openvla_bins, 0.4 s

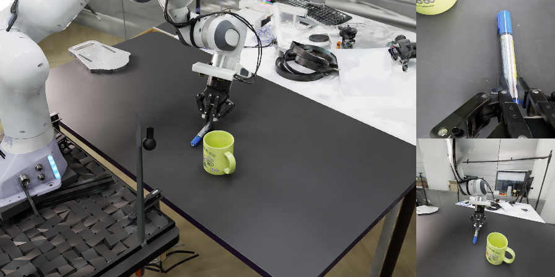R 1 -46 1581, -27 96 6, -89 -27 38, 17. Camera 907, 0 -81 -59

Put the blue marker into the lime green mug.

126 102 107 153 124 118 1
